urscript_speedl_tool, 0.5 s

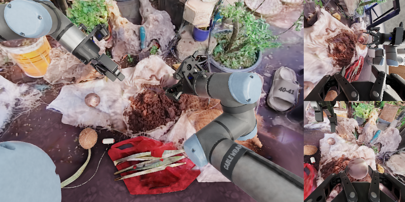R 79 548 362, -50 70 51, 57 -17 80, 68. L -111 502 341, 67 66 -34, 49 -74 -47, 88. Camera 761, 1 89 45, 100 -2 0

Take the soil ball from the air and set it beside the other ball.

speedl(in_tool([0.068, -0.137, 0.051, 0.11, 0.33, 0.17]), a=5) # right
rq_move(173) # right
speedl(in_tool([0.000, 0.000, 0.000, 0.00, 0.00, 0.00]), a=5) # left
rq_move(0) # left
